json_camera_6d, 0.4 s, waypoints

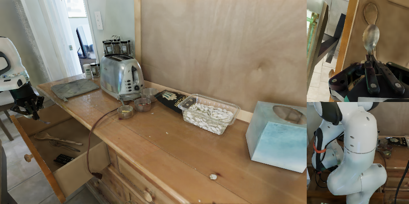R -552 70 695, 3 87 50, 41 -46 79, 6. Camera 339, -1 -88 -48
{"arm": {"position": [-0.552, 0.070, 0.695], "rotation": [-0.912, -0.183, 0.367, 0.409, -0.463, 0.786], "gripper": 0.006}}

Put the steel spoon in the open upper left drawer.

{"arm": {"position": [-0.482, 0.196, 0.742], "rotation": [-0.949, -0.149, 0.276, 0.314, -0.453, 0.834], "gripper": 0.000}}
